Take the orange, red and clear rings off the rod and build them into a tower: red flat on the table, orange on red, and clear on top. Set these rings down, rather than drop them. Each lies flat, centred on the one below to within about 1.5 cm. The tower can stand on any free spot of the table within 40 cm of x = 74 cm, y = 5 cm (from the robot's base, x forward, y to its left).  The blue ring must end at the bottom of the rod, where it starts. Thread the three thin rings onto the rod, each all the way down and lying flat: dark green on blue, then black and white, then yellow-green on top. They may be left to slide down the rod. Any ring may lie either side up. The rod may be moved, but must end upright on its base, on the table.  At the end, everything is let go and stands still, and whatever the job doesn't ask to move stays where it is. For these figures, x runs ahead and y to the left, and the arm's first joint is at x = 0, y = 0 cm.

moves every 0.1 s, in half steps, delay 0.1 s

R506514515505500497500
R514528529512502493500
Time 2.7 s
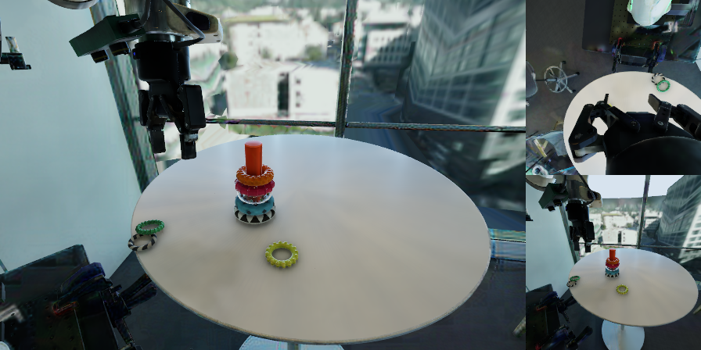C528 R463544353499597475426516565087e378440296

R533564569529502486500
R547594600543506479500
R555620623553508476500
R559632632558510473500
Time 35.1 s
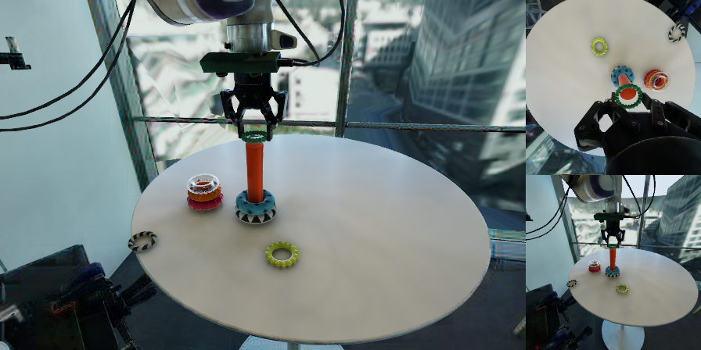C528 R494553399500600500405500530062e412445321

hold
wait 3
R503510501
R503518501
R502530499
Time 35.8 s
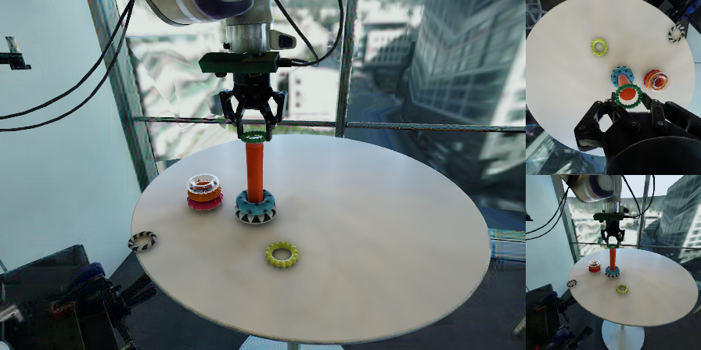C528 R494553398500600500405500530062e412445321

R502538499
R502544499
R503550501
R505540501
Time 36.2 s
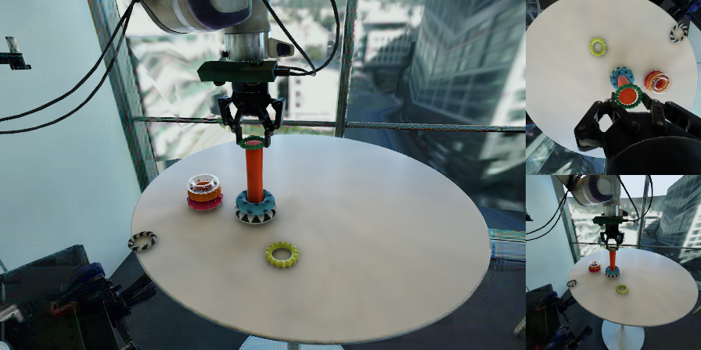C528 R493558398500600500405500530062e412445321

R508528502
R508516502
R509510504
R509508504
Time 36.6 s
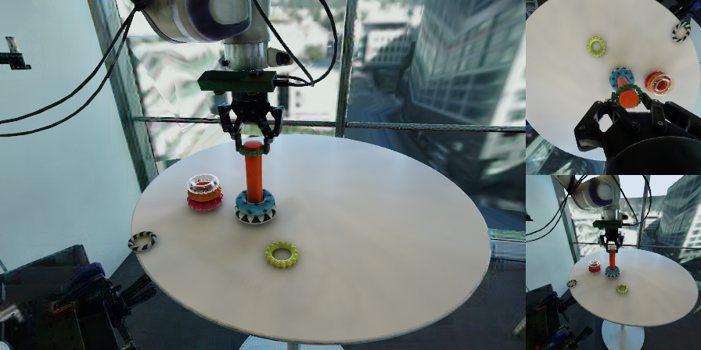C528 R493560398500600500405500530062e413445322

R508508502
R508508502
R508506502
R508504502
R508500502
R508498502
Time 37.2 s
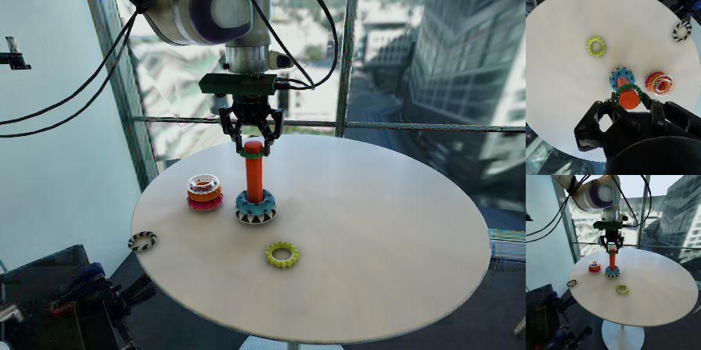C528 R493562398500600500405500530062e414446322

R506498503
R503498501
hold
hold
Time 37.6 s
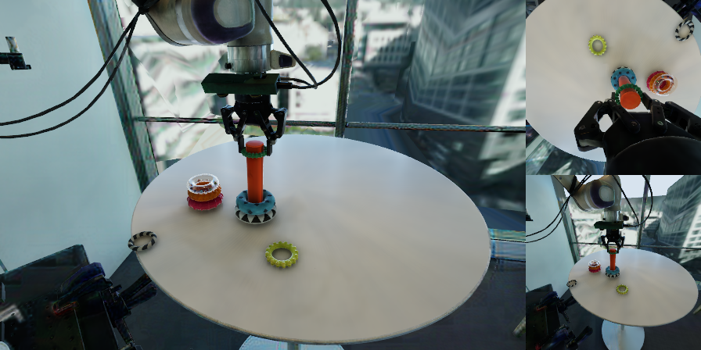C528 R494561398500600500404500530062e415446323

hold
hold
R497498499498502501520
R497498499498502501520
R497498499498502501520
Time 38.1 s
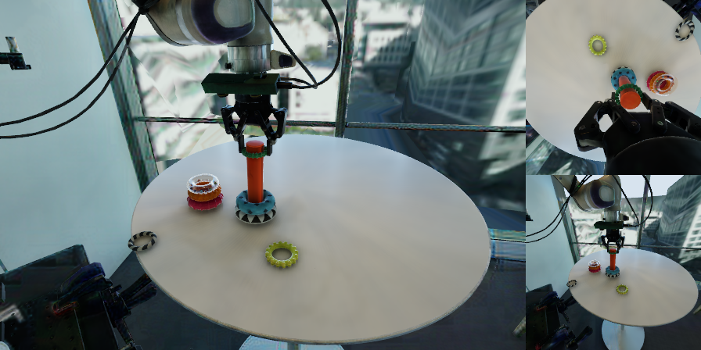C528 R494561398500600500405500530069e415446323

R497500499499500503512
hold
hold
hold
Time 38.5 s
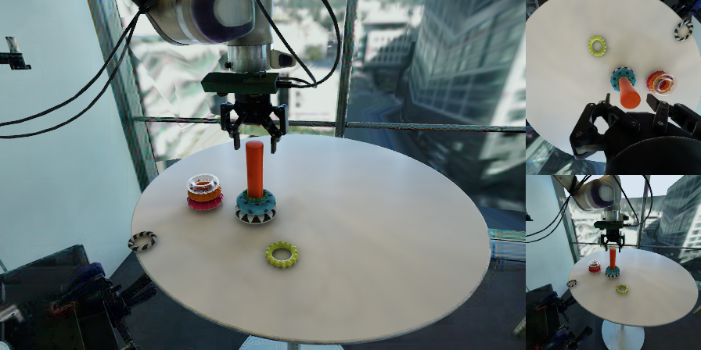C528 R494561398500600499405500530082e415446323

hold
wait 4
R498478501
R498456501
R489430497
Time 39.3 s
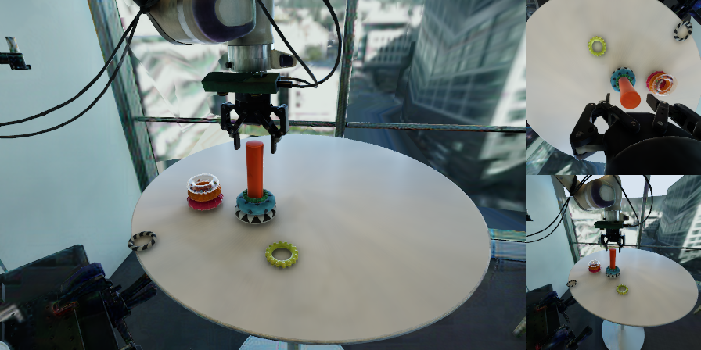C528 R495560398499600499405500530082e414446322

R477408493
R431432473
R390464455
R344512436502498499504
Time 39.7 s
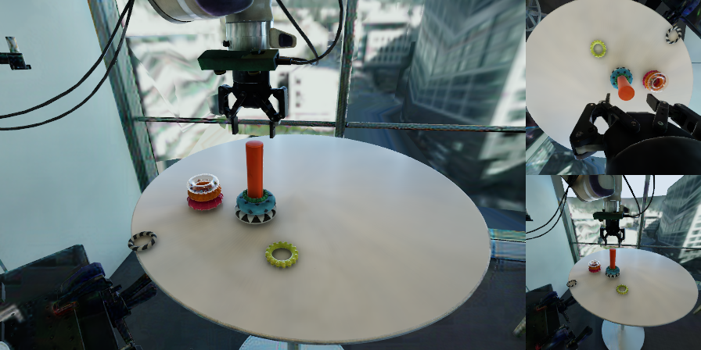C528 R491550398499600499405499531082e408444320

R314548416
R308574408501498495505
R310590405504500491500
R320604406504502491500
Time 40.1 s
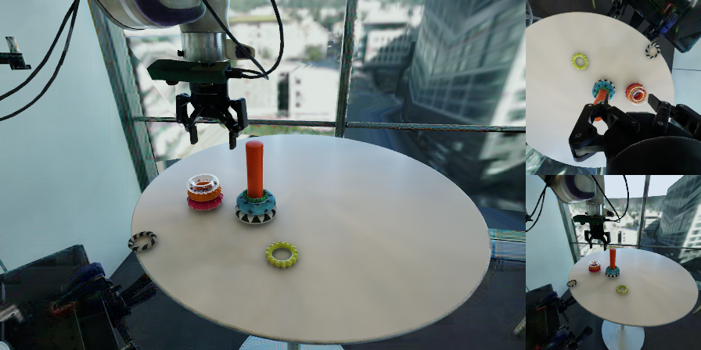C528 R465559389495600497404496528087e395440313

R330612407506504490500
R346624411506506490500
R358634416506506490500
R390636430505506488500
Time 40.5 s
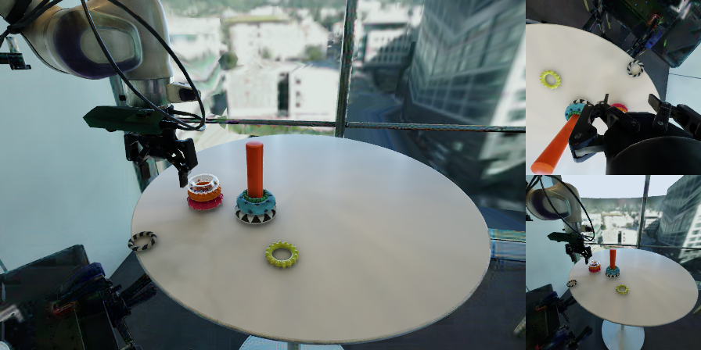C528 R441577379495600498404496528087e386439309

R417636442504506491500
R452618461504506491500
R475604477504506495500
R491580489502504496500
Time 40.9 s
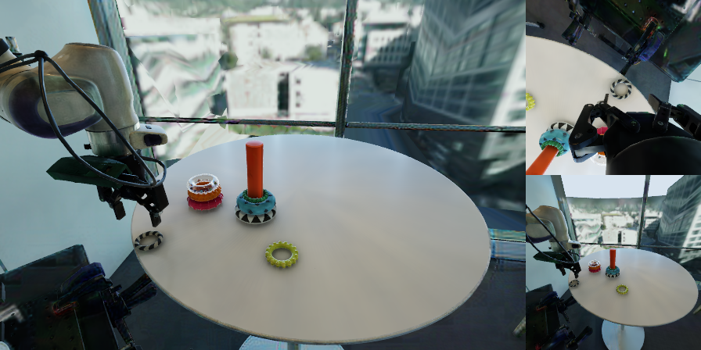C528 R430594373499600499404499529087e389440313

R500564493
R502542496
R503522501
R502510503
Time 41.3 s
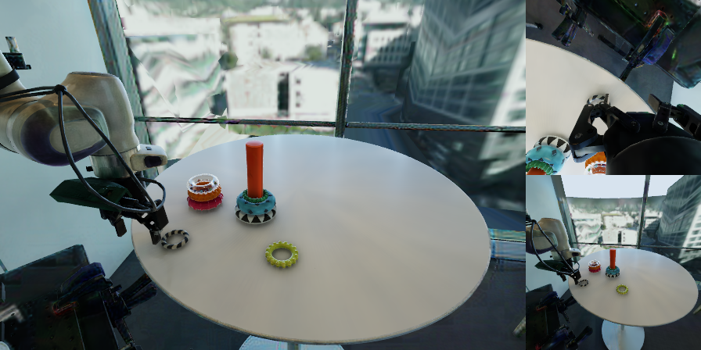C528 R429602371499600498404499529087e397441319

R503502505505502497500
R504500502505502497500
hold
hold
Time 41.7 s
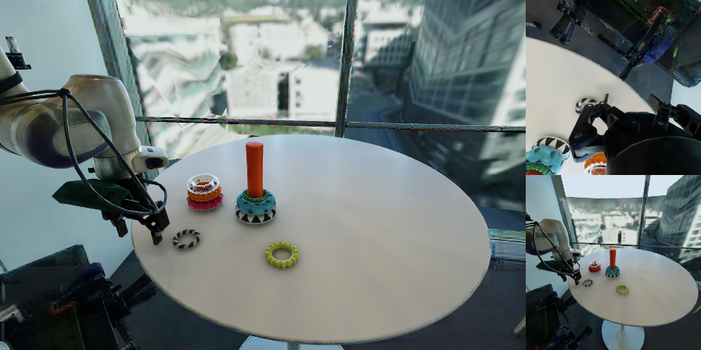C528 R430602372499600499404499529087e398442320

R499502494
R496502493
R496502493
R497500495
